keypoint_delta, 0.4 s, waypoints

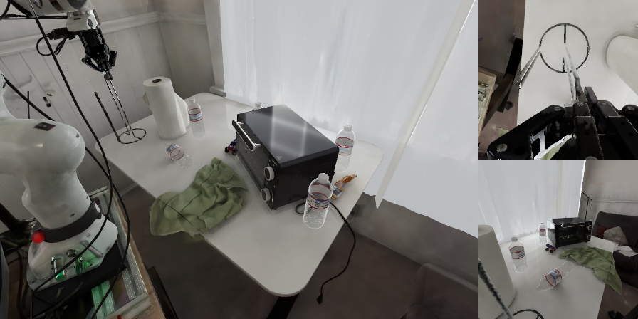R -528 278 905, 1 100 -1, 54 0 84, 6. Camera 635, -4 62 78, 100 7 0

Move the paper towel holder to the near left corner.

R420536570501500505495500495
